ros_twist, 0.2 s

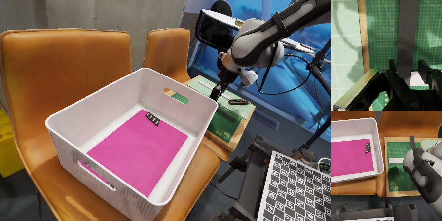R 574 -277 58, 0 2 -100, -1 100 2, 41. Camera 455 442 440, 33 -73 -60, -77 -57 27

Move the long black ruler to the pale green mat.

twist: {linear: {x: -0.002, y: 0.000, z: -0.009}, angular: {x: 0.00, y: 0.00, z: 0.00}}
gripper: {position: 0.041}
